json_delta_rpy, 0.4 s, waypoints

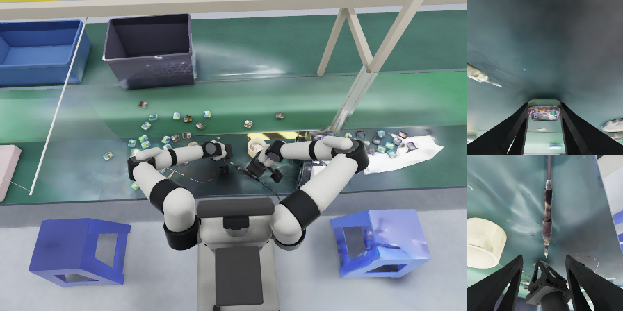R 322 -96 99, 22 27 -94, -79 61 -1, 49. L 440 52 16, 36 6 -93, -14 99 1, 36. Camera -181 8 1202, 46 -1 -89, -5 -100 -1

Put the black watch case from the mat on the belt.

{"right": {"position": {"x": 1.0, "y": 0.3, "z": 0.3}, "rotation": {"roll": 0.1, "pitch": 0.0, "yaw": -0.2}, "grip": 0.55}, "left": {"position": {"x": -0.6, "y": 0.1, "z": 17.4}, "rotation": {"roll": 0.2, "pitch": -0.4, "yaw": 0.1}, "grip": 0.29}}
